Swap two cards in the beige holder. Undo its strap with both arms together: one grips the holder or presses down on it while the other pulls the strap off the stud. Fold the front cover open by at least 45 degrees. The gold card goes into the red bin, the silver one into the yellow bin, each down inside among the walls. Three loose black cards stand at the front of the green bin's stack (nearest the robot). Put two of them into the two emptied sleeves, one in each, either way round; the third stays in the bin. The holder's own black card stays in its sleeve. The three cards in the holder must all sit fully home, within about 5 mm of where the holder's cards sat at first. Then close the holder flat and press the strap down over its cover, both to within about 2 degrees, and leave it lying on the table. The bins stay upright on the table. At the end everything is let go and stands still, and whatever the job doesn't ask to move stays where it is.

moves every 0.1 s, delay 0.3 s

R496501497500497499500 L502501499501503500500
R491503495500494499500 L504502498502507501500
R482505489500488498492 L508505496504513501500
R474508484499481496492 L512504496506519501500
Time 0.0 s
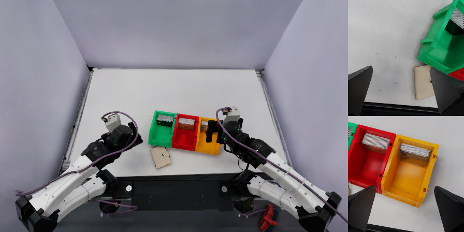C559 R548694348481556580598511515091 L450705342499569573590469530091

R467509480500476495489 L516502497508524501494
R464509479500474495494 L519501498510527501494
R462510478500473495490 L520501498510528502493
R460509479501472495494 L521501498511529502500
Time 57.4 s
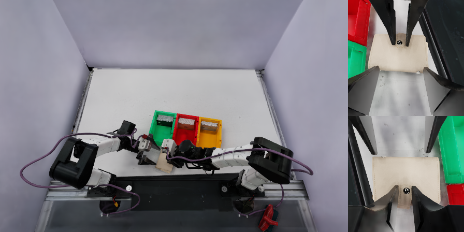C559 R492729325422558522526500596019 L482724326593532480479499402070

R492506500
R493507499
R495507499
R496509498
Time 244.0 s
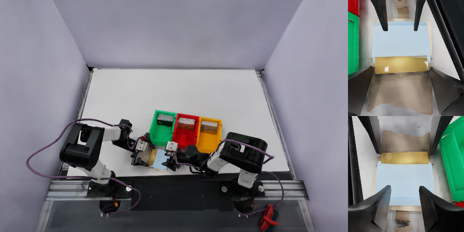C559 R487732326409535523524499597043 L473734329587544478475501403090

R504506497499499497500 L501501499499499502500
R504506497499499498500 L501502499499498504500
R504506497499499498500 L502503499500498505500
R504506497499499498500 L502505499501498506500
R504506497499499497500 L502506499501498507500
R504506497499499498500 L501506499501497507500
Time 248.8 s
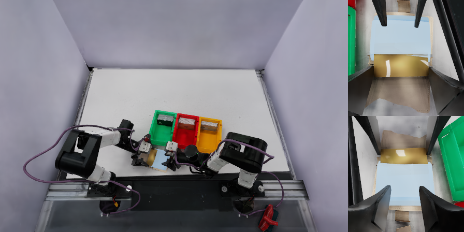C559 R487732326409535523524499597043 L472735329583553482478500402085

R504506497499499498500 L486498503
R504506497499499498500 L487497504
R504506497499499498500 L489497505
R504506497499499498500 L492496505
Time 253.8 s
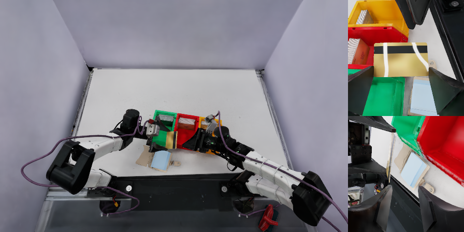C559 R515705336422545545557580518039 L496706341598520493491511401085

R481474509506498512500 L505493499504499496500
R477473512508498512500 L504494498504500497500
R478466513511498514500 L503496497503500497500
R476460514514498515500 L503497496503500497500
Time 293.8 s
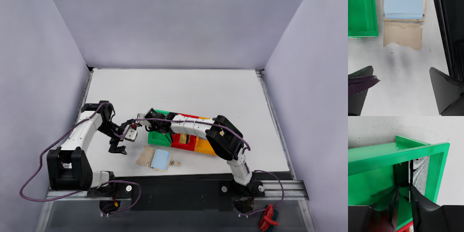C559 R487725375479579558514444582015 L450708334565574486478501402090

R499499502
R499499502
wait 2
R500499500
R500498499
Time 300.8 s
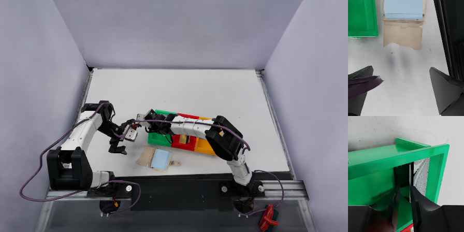C559 R486725375478578559515443580015 L450708334565574486478501402090

R501502498
R501502498
R501502498
R501502498
R501502498
R501502498
R501502499
R501502499
R501501499
R501501499
R501501499
R501501499
R501501499
R501501499
R502501500
R502501501
R502501502
R502501502
R502501502
R502501502
R502501502
R502501502
R502501502
R501501502
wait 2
R500500501
hold
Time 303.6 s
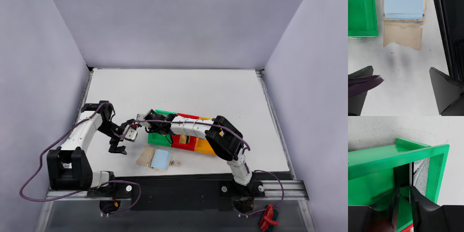C559 R486725375478578559515443580015 L450708334565574486478501402090

R499500502
R500499502
R500500502
R500499502
R500500502
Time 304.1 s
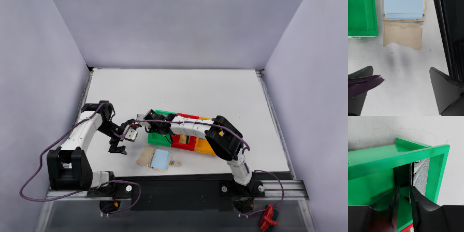C559 R486725375479578559514443581015 L450708334565574486478501402090

R500500502
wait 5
R499500499
R499500498
R499499497
R498500495
R498500494
R498500492
R499500492
R499500492
R499501491
R499501489
R499501489
R499501489
R499501489
R499501489
R499501490
R499501491
R500501492
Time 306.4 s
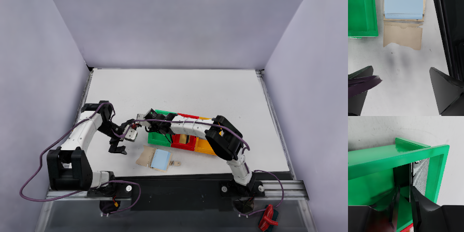C559 R486725375479578559515443581015 L450708334565574486478501402090

R500501492
R500500492
R500501492
R500501492
R500501492
R500501492
R499500491
R499500491
R499500490
R499500490
R499500489
R499500489
R499499489
R499500490
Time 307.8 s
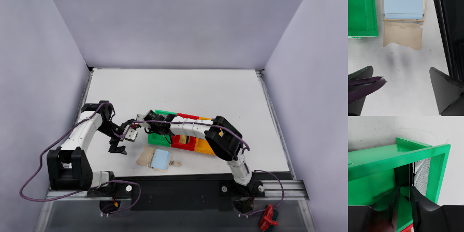C559 R486725374479578560515442580015 L450708334565574486478501402090

R499499490
R499499490
R499499490
R499499490
R499499491
R499499491
R499499491
R499498491
R499498491
R499498492
R499497492
R499497492
R499497492
R499497492
R499497492
R499497492
R499497492
R499497492
R499497492
R499497492
R500496493
R500495494
R500495494
R500494495
R499494495
R499494495
R499493496
R499493496
R499493495
R499493495
R499493496
R499493495
R499492496
R500490497
R500491498
R500492498
R500494498
R500495498
R500495498
R500495498
R501496498
R501496498
R501496498
R501496497
R501496497
R501496497
R501490497
R501485497
R500485497
R500485498
R500488499
R500491500
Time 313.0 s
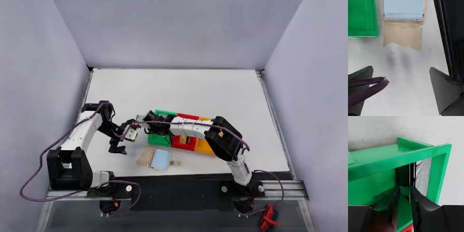C559 R486725373480578559515443581015 L450708334565574486478501402090

R500493500
R500495500
R501496499
R501496499
R501496499
R501496499
R501496499
R501496499
R501496499
R501496499
R501492500
R501489501
R501489501
R501489501
R501489500
R500489500
R500489500
R501489500
R501489501
R501489501
R501485500
R500481500
R500481500
R500481501
R500481502502501502500
R499481503503501503500
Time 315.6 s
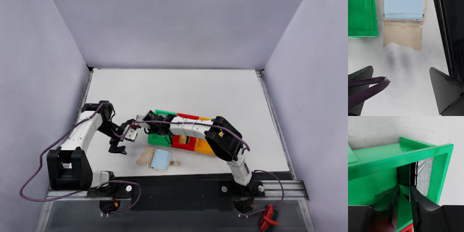C559 R486725373480579558514444581015 L450708334565574486478501402090

R499484503503501503500
R499487503503501503500
R500490503502501502500
R499492503503501502500
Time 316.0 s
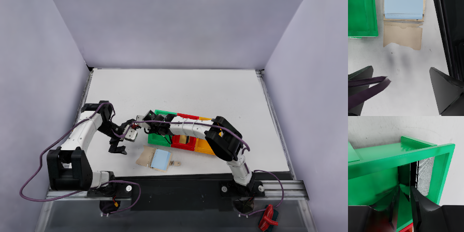C559 R486725372480579557514444582015 L450708334565574486478501402090

R499495503503501502500
R499497503503501502500
R500497503503501502500
R499497503503501502500
R499497503503501502500
R499497503503501502500
R499497503503501502500
R500497503502501502500
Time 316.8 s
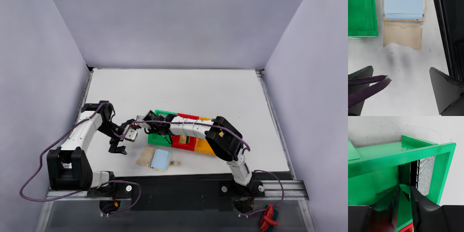C559 R486726372480579557514444582015 L450708334565574486478501402090

R500497503502501502500
R500497503502501502500
R499497503503501502500
R499488503502501502500
R500479504502501502500
R500480505502501502500
R499480504503501502500
R497480505504501503500
R496480506504501504500
R496483506504501504500
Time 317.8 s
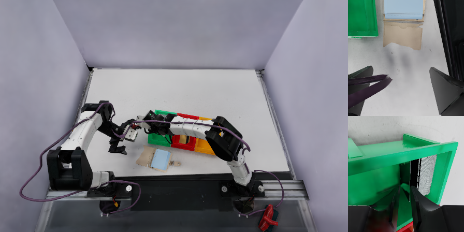C559 R487726372480581556513446583015 L450708334565574486478501402090

R496486506504501504500
R496489506504501504500
R496492506504501504500
R496495506504501504500
R496497505504501504500
R496497505504501504500
R496497505504501503500
R496497506504501503500
R496497506504501503500
R496497506504501503500
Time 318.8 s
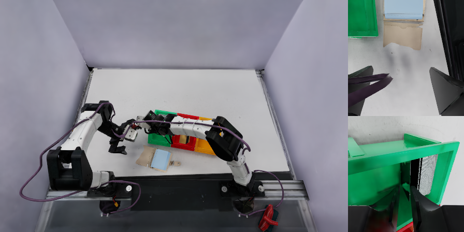C559 R487726372480581556513446583015 L450708334565574486478501402090

R496497506504501503500
R496497505504501503500
R497497504503501503500
R497497502
R498498501
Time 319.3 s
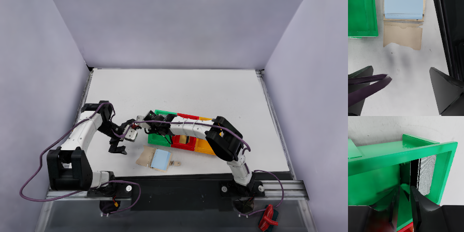C559 R486726372480579558514444582015 L450708334565574486478501402090

R497495501
R497494502
R498495502
R498495502
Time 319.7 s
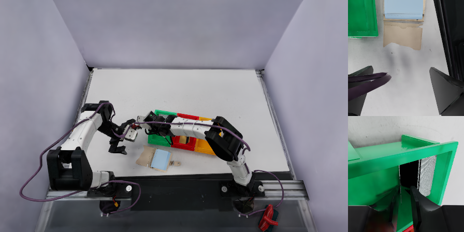C559 R486726373479579558515444581015 L450708334565574486478501402090

R498495501
R498495501
R498495501
R498495501
R498495501
R498495501
R499496501
R500497501
R500498501
hold
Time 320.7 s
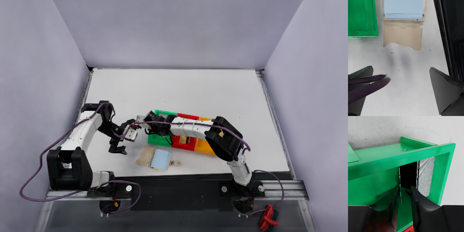C559 R486726373479578559515443581015 L450708334565574486478501402090

hold
hold
hold
hold
R501501499
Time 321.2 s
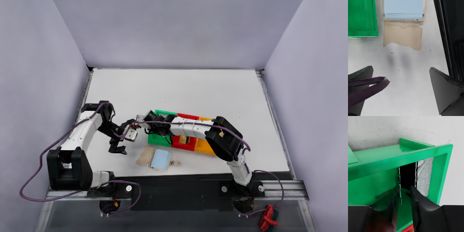C559 R486725373478578559515443581015 L450708334565574486478501402090

R501503499
R501504499
R501506499
R501508498500500499495
R501509498500500499495
R501511498500500499494
R502512498
R502513497
R502515496
R503515496
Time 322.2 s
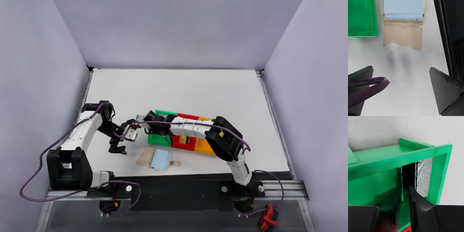C559 R485725373478578559516443581009 L450708334565574486478501402090

R504515495
R504516495499500498495
R505516495499500498495
R504513496
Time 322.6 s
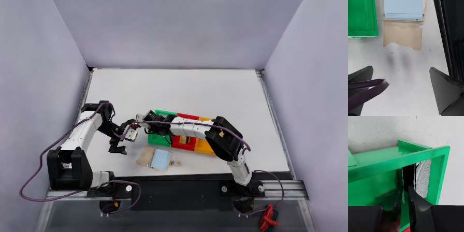C559 R485725373477577559516443580007 L450708334565574486478501402090

R503512496
R503512496498500498500
R503512497498500498500
R503512497498500498500
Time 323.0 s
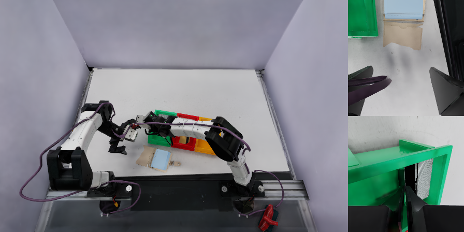C559 R485726373477576560517442580001 L450708334565574486478501402090

R503511497498500498500
R503511497497500498500
R503512497497500498500
R503511497497500498500
R503511497497500498500
R503511497497500498500
R504510497498500498500
R504510498498500498500
R504510498498500498500
R504510498498500498500
R504510497498500498500
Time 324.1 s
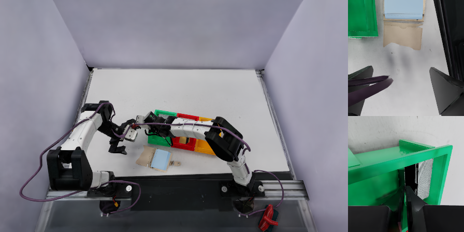C559 R485726373477576561517441579001 L450708334565574486478501402090

R504507498498500498508
R504503500497500498508
R504503500497500498506
R503499502
R500494502
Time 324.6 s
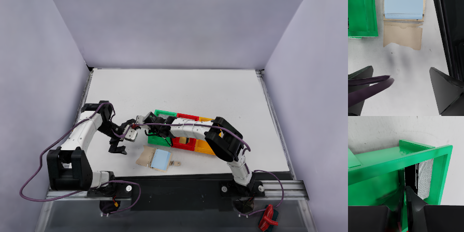C559 R485727373477576560516442580005 L450708334565574486478501402090

R500493503
R500493504
R500493504
R500493504
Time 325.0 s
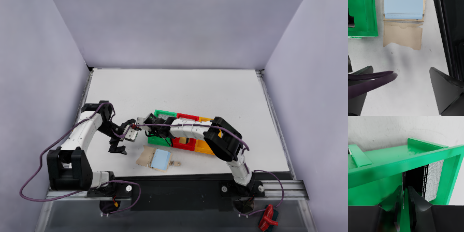C559 R485729371478579558515444582007 L450708334565574486478501402090

R499492504
R498492504
R498492505
R498494504
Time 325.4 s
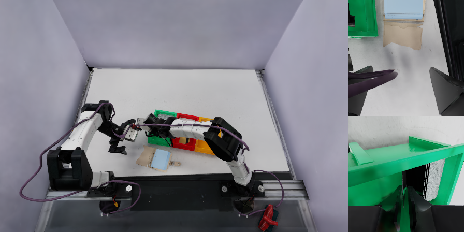C559 R486729371479579557515445582007 L450708334565574486478501402090

R499496503
R500497502
R500498501
R500498501
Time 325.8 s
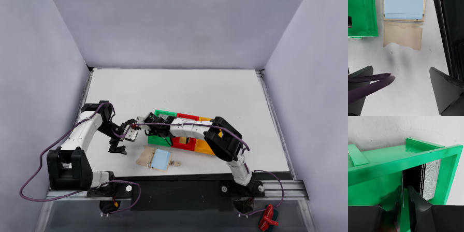C559 R485728372478579558516444582007 L450708334565574486478501402090

R500498501
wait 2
R500500500
R500501500
R500502500
R500503499
R500504499
R500505499
R500505499
R500505499
R500505499
R500505499
R500505499
R500506498
R501506498500500499495
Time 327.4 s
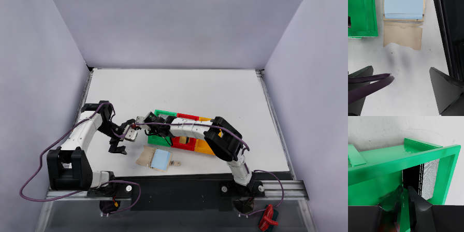C559 R485727372478578558515444581007 L450708334565574486478501402090

R501505498500500499495
R501504499500500499495
R501503500
R501502500
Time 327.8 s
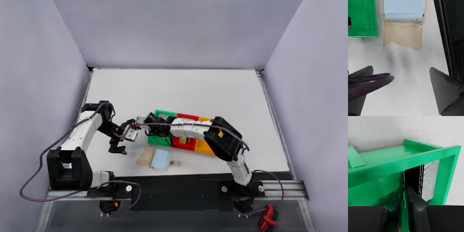C559 R485728372478578559516443581003 L450708334565574486478501402090

hold
R500501500500500500506
hold
hold
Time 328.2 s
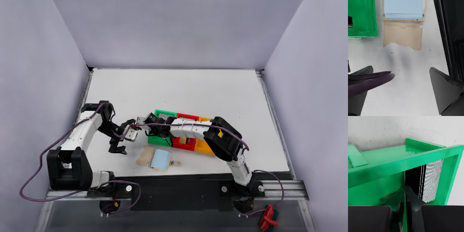C559 R486729372478578558515444581000 L450708334565574486478501402090

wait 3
R500499499
R500498498
R500496498
R500493497
R500490497
R500487497
R500483497
R500480497
R500476497
R498473497
R497470498
R496467498
R496466498
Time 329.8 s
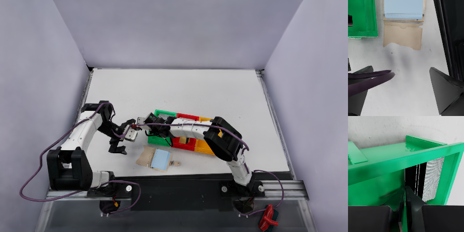C559 R487728372480579558515444581000 L450708334565574486478501402090

R496464498
R496466498501500503500
R496469498501500503500
R496470498501500504500
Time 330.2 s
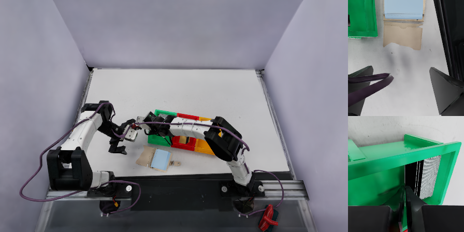C559 R487726372481579558514444582000 L450708334565574486478501402090

R496472498502500504500
R496472498502500504500
R496472498502500504500
R497474498502500504500
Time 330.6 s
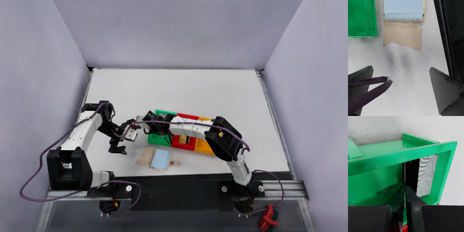C559 R487725372482580557513444582000 L450708334565574486478501402090

R497480498501500504500
R497490499
hold
R499506500
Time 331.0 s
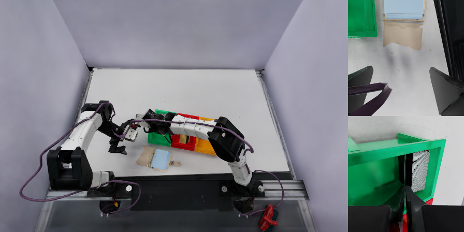C559 R486720372480579558515443581000 L450708334565574486478501402090

R500507500
R500507500
R500507500
R499506500
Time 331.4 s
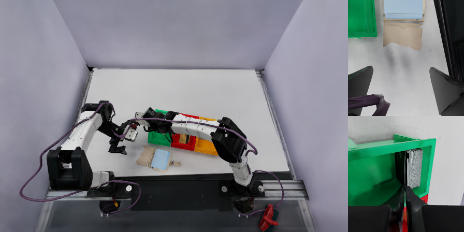C559 R486717372478578559516443581000 L450708334565574486478501402090

R500506500
R499506500
R500506500
R500506500
R500506500
R500505500
R499504500
R500502500
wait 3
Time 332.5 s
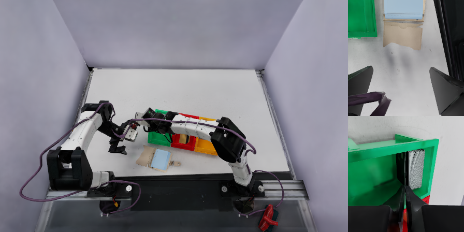C559 R486718372479578559516443581000 L450708334565574486478501402090

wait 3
R501494498 L502500501500500498500
R500488496 L503500502500499497500
R500488497 L503500502
R501488497 L504500501
R500488498 L504500501
R499488498 L504500501
